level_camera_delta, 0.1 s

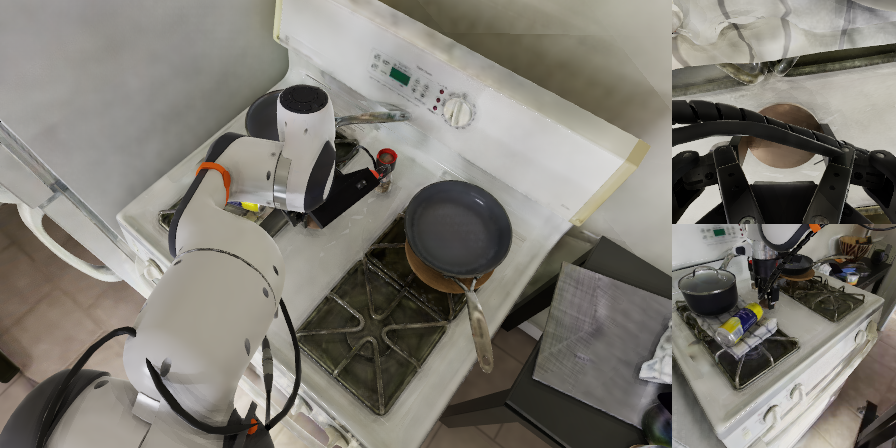R -37 800 430, 1 100 0, 76 -1 65, 63. Camera 827, 1 89 45, 100 -1 0

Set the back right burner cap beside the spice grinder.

R498500501500500501460
